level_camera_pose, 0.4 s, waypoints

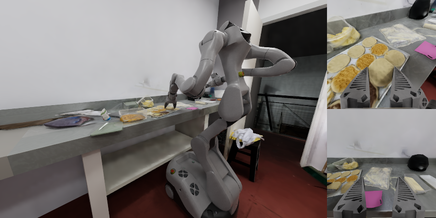R 429 61 1330, -59 36 72, 77 0 63, 119. L 65 253 1183, -7 72 69, 100 3 7, 90. Camera 300, 0 22 98, 100 0 0
R607515583441536572577500563119 L516563546493572569600503507090

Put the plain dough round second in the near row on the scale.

L485551538473570566593501536087
